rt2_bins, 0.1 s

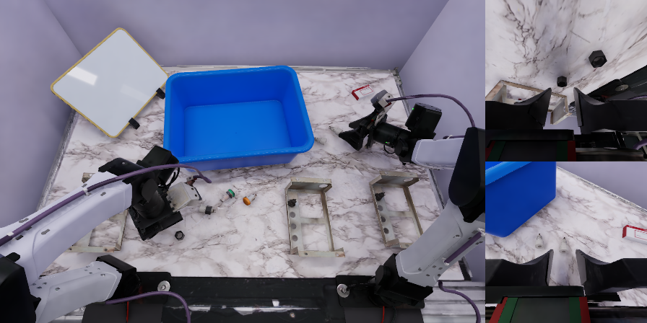R 447 -294 47, 65 69 -32, 72 -69 -2, 52. L 143 269 37, -2 2 -100, -84 -54 1, 51. Camera -24 32 715, 47 0 -89, 1 -100 1

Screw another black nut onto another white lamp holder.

0 128 128 128 128 128 128 109 128 128 128 128 128 128 109
